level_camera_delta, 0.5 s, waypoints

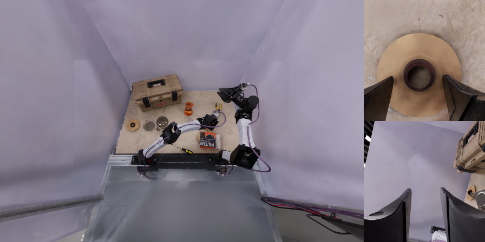R 252 535 514, -66 -16 74, 6 96 26, 38. L 261 928 478, 47 69 55, 76 1 -65, 66. Camera 961, 1 88 48, 100 -1 0

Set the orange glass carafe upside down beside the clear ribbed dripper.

R499501501500499499499 L499460501500500498504
